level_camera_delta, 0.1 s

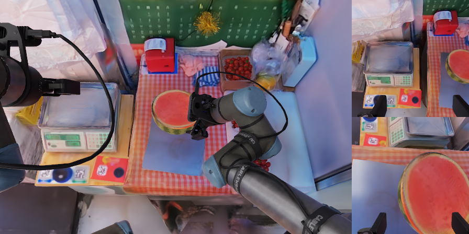R 48 809 378, -48 85 24, 12 -21 97, 88. L -272 484 300, 0 88 47, 100 0 1, 88. Camera 977, 0 90 43, 100 0 0

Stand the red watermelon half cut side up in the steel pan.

R536505515489527514499 L500500500
